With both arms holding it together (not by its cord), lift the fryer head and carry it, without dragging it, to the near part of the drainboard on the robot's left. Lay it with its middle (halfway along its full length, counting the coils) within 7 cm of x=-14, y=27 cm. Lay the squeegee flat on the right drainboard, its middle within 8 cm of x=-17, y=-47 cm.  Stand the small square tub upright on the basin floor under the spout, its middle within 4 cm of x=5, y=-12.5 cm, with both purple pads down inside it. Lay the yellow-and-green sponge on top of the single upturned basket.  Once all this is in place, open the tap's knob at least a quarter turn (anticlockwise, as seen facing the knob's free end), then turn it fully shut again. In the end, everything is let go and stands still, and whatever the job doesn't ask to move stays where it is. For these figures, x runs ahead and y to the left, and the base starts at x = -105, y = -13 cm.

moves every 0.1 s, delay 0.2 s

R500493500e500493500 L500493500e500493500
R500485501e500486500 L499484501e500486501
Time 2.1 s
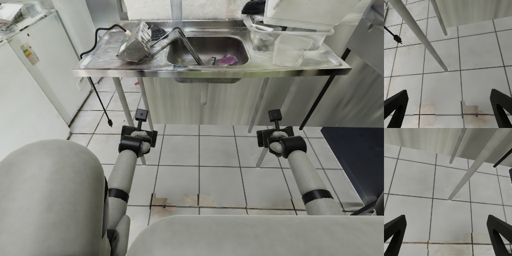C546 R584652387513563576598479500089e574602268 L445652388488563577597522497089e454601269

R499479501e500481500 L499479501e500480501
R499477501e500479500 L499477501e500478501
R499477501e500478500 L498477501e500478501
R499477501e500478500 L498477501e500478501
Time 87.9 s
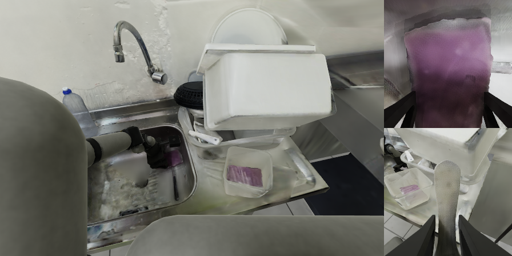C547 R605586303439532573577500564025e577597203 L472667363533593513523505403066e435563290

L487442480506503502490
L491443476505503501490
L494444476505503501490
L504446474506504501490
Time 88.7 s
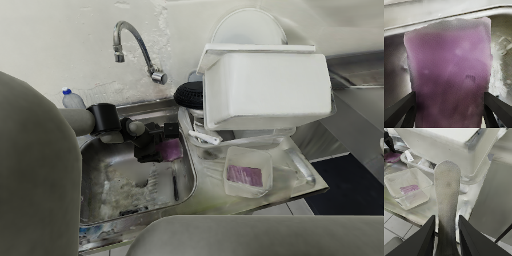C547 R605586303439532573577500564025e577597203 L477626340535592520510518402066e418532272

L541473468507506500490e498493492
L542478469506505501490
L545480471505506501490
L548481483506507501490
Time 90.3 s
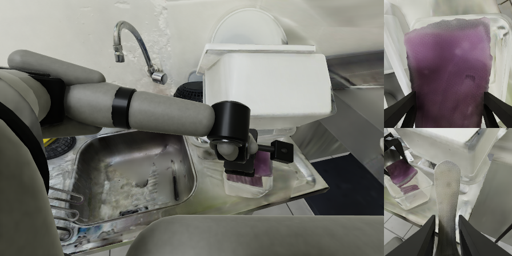C547 R605586303439532573577500564025e577597203 L539611323533590528479536409066e446540301

L500498502
L500498502
L500499502
hold
hold
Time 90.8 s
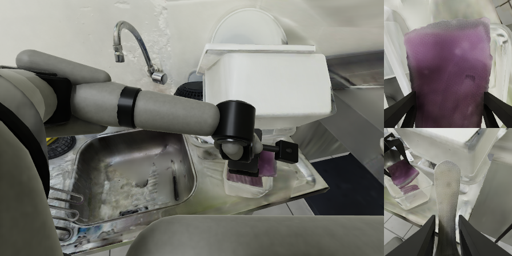C547 R605586303439532573577500564025e577597203 L539611324533590527479535409066e447540301

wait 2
L500505502498500504490
L500511504497499508490
L503514504496499509490
L505514501495499509490
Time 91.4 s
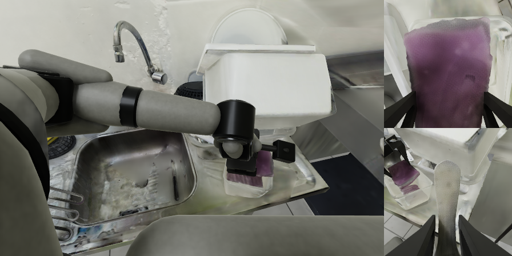C547 R605586303439532573577500564025e577597203 L537614326527593526479532408066e450540302

L503517501495499510490
L504520499494500509490
L504522497493500506490
L503522496493500505490
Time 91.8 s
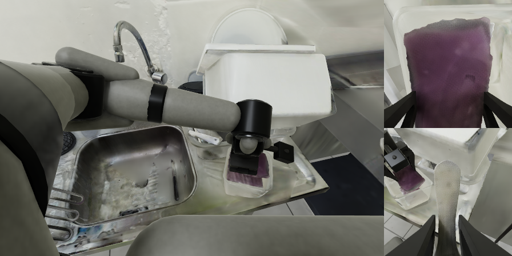C547 R605586303439532573577500564025e577597203 L538622327513597519478522405066e459541306

L503522495493500504490
L505522493493501502490
L505512495496501500514
L503504497499501500509
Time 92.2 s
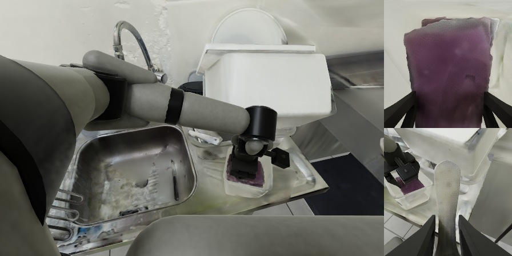C547 R605586303439532573577500564025e577597203 L538630327506599510478511403066e465543307

L503500498500501500508
L502500498
hold
hold
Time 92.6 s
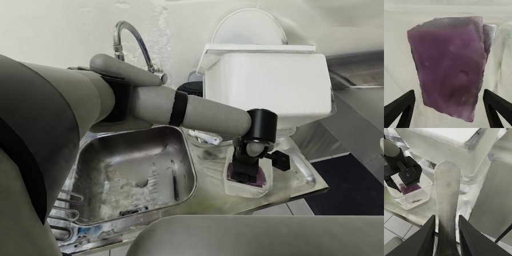C547 R605586303439532573577500564025e577597203 L539631326506599509478510403074e466544307

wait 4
L503486500502501498500
L505472500504501496500
L506463495505501492467
L500463494504500491467
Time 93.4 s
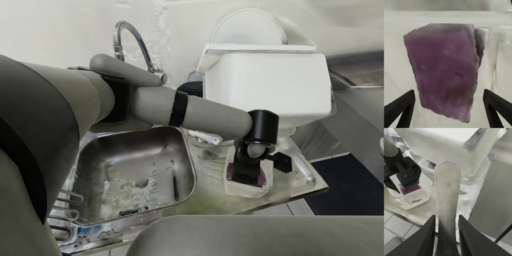C547 R605586303439532573577500564025e577597203 L541627324510599510475512404074e464543307

L494479475496500488481
L491491463491501485500
L490499466491501487500
L490501474493500491500
